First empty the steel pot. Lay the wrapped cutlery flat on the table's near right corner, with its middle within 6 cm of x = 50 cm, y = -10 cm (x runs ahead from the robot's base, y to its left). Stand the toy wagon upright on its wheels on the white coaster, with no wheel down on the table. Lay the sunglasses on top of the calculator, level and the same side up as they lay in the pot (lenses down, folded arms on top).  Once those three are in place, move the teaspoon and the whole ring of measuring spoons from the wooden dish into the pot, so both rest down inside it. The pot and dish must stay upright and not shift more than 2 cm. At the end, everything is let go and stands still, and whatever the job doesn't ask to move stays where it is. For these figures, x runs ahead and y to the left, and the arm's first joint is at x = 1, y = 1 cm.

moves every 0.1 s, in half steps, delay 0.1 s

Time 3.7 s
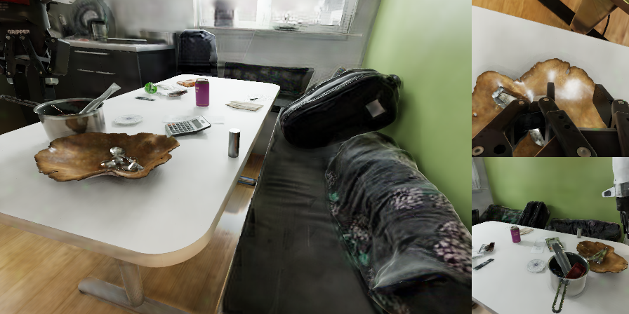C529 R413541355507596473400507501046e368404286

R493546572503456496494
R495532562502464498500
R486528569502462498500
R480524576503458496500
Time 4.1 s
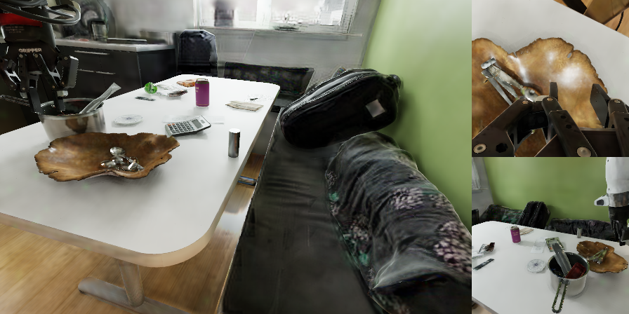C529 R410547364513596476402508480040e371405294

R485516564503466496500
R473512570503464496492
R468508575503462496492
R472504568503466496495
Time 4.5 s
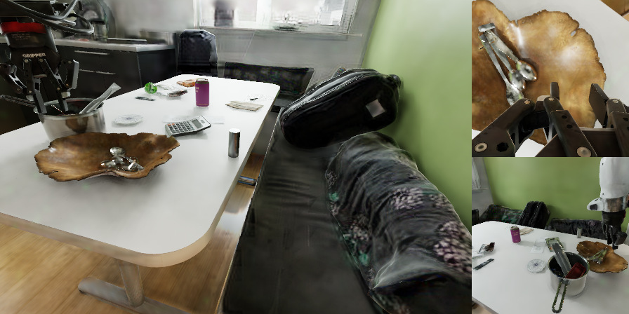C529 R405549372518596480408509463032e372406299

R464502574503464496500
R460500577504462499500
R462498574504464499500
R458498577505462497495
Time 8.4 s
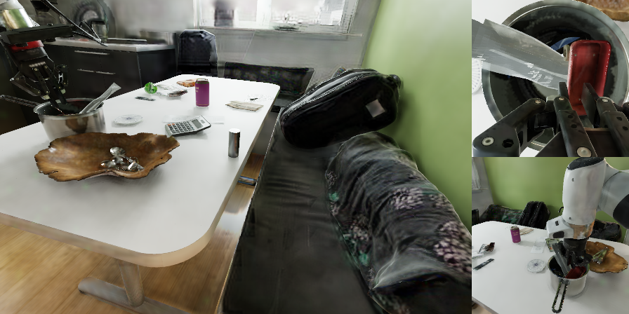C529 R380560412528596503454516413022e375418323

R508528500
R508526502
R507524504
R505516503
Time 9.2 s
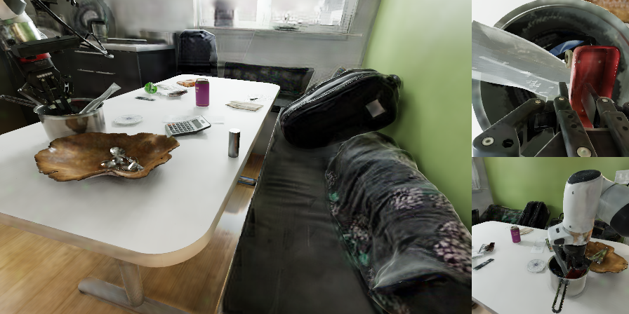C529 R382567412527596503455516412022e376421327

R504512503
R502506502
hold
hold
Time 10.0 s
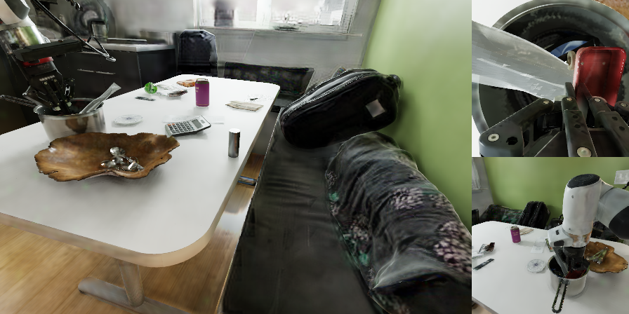C529 R382568412527596504455516412003e377422328

hold
hold
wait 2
R502478502499500504498
R505454507496502507498
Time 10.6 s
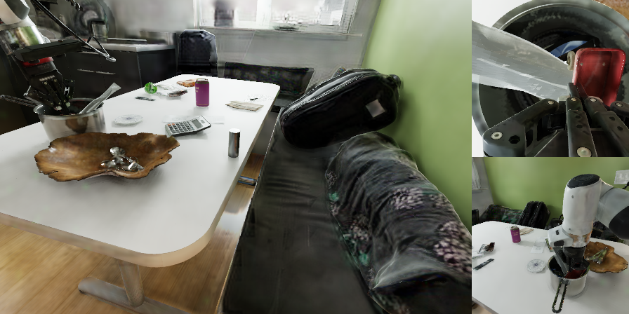C529 R382568412527596504455516412003e377422327

R506418509492506519498
R507386507488508526498
R509364506483512533498
R507356506482516537498
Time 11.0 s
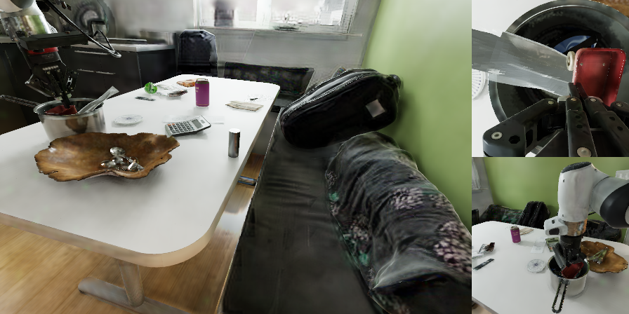C529 R383557416516599500448508415003e378419324

R505382527485520534498
R502412549488522528498
R498442561489522522498
R493466572492524521498
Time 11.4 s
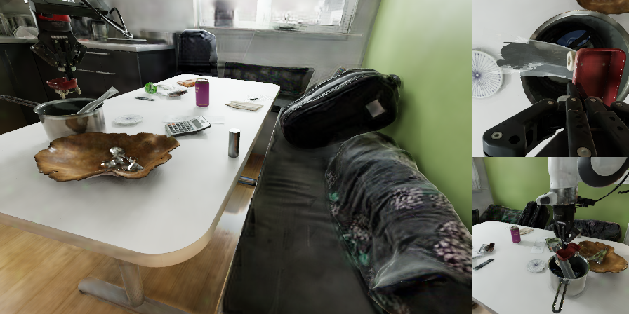C529 R386541422505600495437499422003e380418321

R495480585492528519498
R495488593492530519498
R491492572493522515498
R491492576493522515498
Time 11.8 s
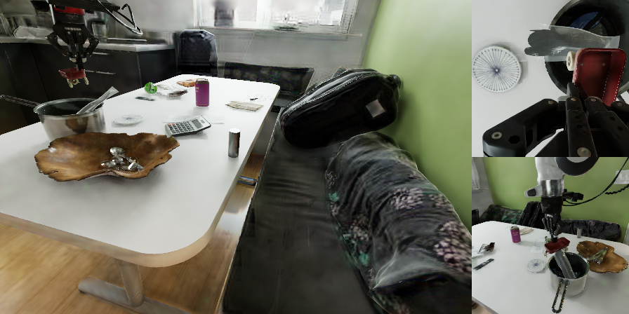C529 R389538434499600494428495431003e383423327

R494490580493526515498
R496486591493530515498
R505492597495534515498
R510500600495538515498
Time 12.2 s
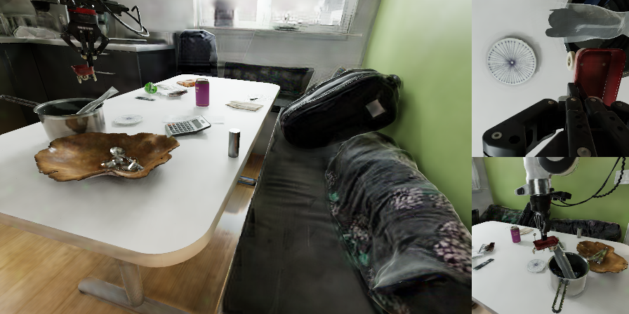C529 R390537445495600494419493442003e385432335

R508504588495534515498
R514522579495536513498
R522534574495540513498
R515530556495532513498
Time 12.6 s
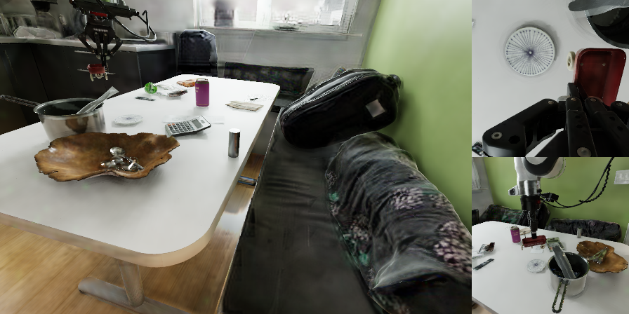C529 R395540457492600495409491459003e387442343

R521544539498530512498
R525554526498532512498
R529558518498532510498
R532566513500530510498
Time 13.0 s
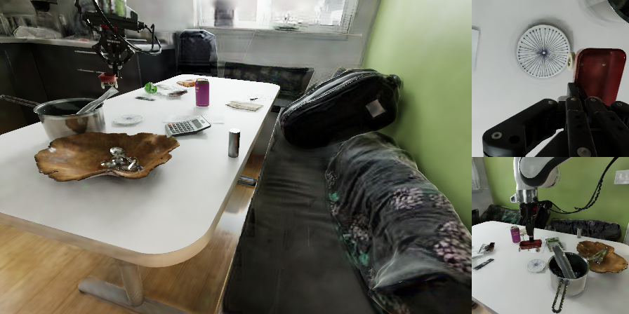C529 R402550460490599495403489477003e389453347

R531572510502526509498
R525566507502522509498
R518560500502516509498
R513550497502510511498
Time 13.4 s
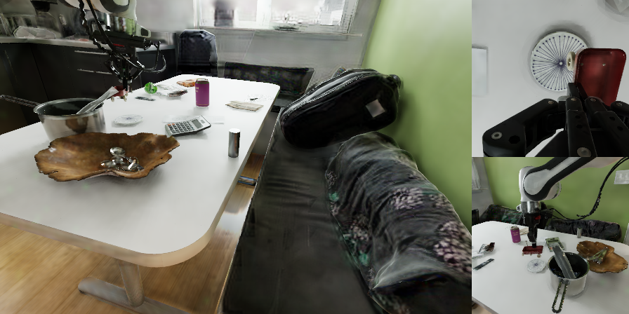C529 R407561460490599496402490486003e391457349

R509540494504506511498
R506532493504506509498
R502526492502504509498
R498520489502502509498
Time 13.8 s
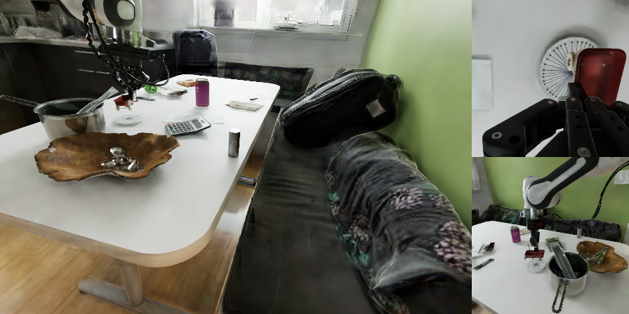C529 R410568459490599497401489488003e392460349

R494516489502502509498
R494514489502500509498
R494512489502500511498
R496512489500500510498
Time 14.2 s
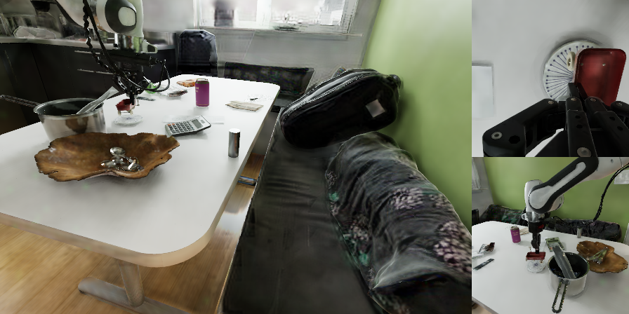C529 R410571458490599497401489489003e393461350

R496512489502500509498
R493508493502500509498
R491502494502498509498
R491498494502498509498
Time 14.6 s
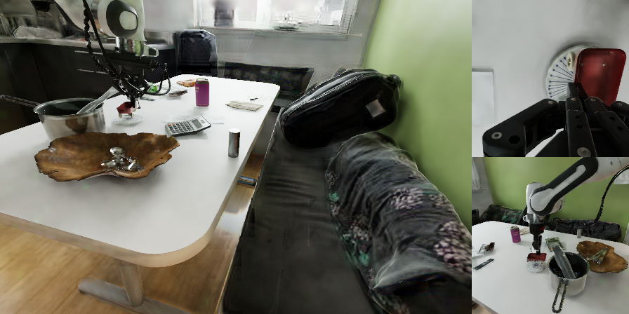C529 R411573457490599497401489490003e393462350

R491496496502498509498
R491496496502498509498
R491496494502498509498
R493496494500498508498
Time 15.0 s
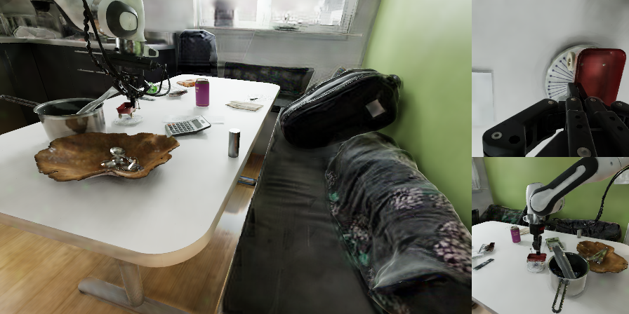C529 R411573457488599498401488489003e394462349

R493494494501498506498
R495492497
R493492496
R495494497
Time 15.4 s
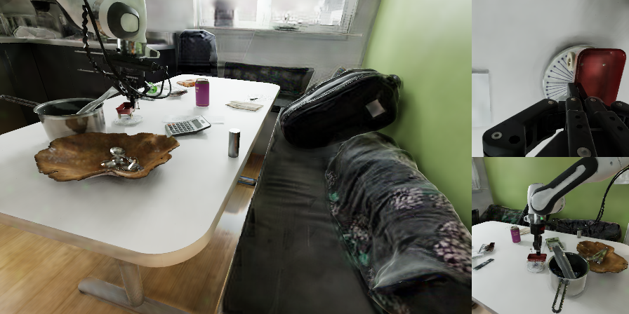C529 R410573457486599498402486489003e394462349

R497494495
R499494496
R501496496
hold
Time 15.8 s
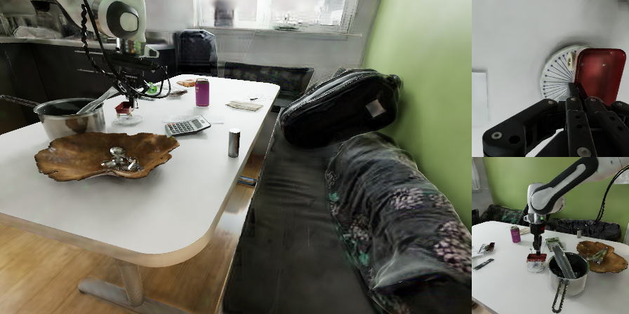C529 R410572457486599498402486488003e394461349

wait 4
R500506500
R500512500
R500516500
R500520500502500500498
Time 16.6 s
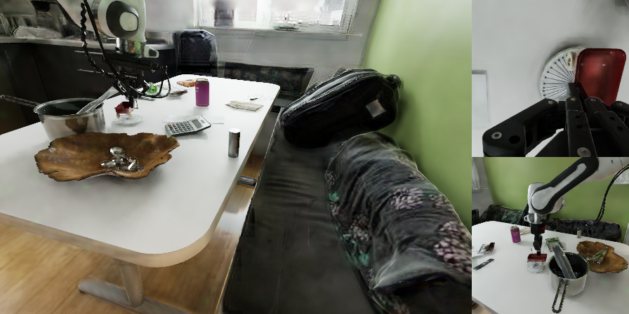C529 R410573456485599498402485488003e394461349

R502524502
R503526505
R503522507
R502518509
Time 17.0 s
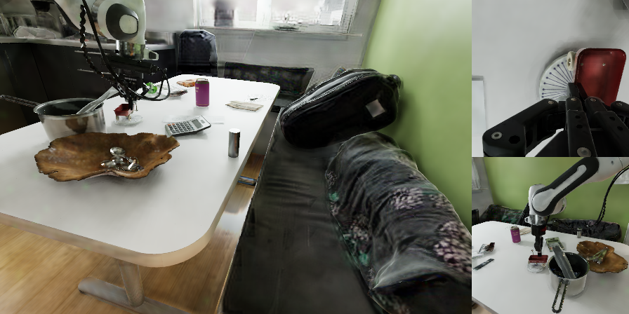C529 R410574455485599497402485489003e394461349

R502514511
R503512513
R503512513
R503512513
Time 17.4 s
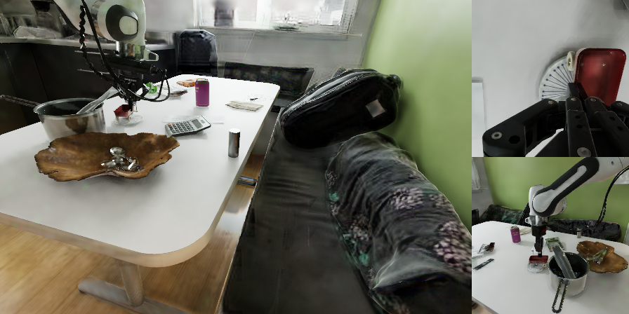C529 R410575455485599497402485489003e395461349

R502512511
R502510509
R502508509
R501504506
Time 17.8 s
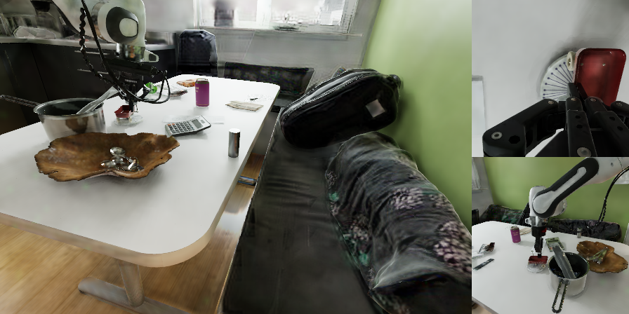C529 R410576456485599499402485488003e395461349

R501504506
R501504504
R501504504
R500504502
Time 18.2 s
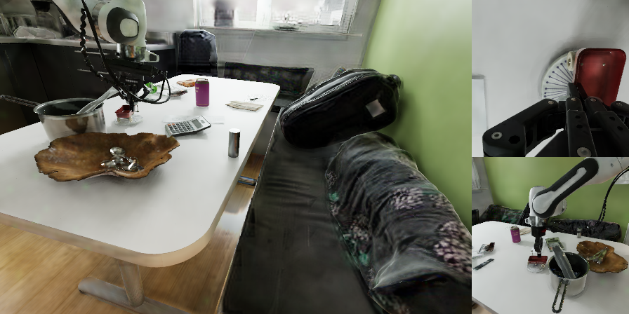C529 R410576456485599499402485488003e395462349

hold
R496502499
R496502497
R496502497
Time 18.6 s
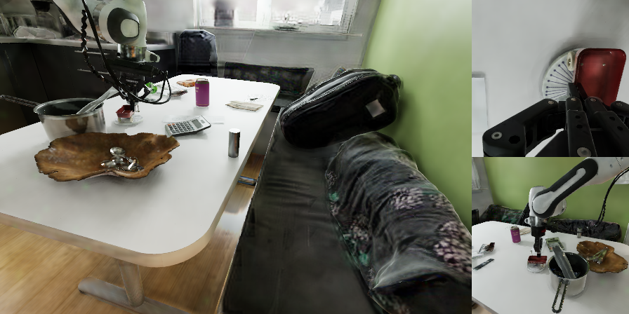C529 R410576457485599499402485488003e395463349

R496502497
R496502497
R498502498
R498502498
R498502498500500502518
R498502498500500502518
R498500498500500502515
R502492500500502500506
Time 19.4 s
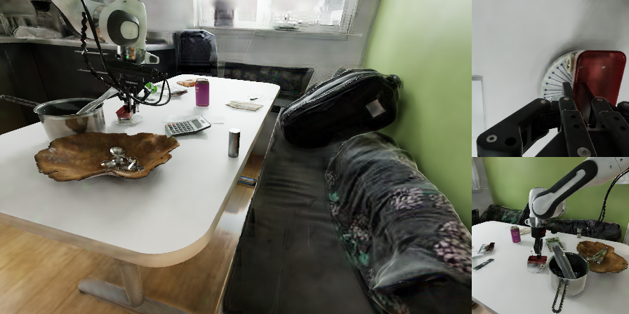C529 R409578456485599498402485488021e395463349

R504486503
R503484505
R502486500
R500490498
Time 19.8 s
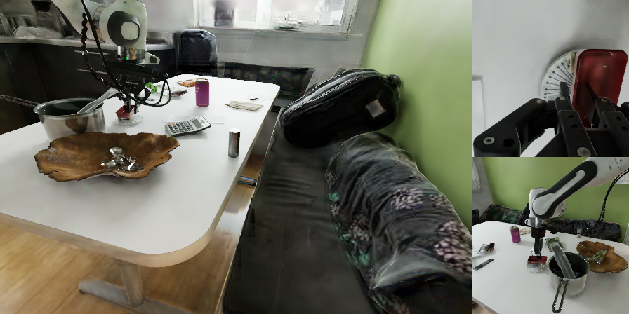C529 R410577457485599499402485489020e395463349

R501494494
R499494494
R499496494
R499496494
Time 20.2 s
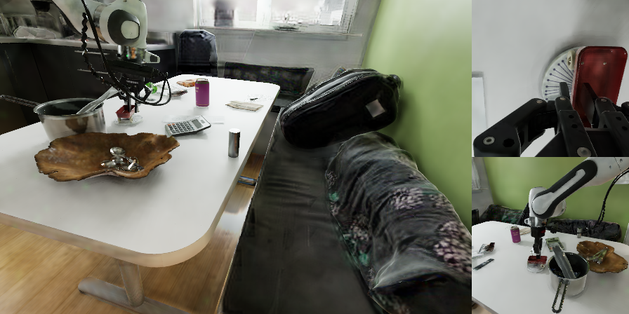C529 R410576457485599500402485489020e395463349

R500498492
R500500492
R499500494
R499500494
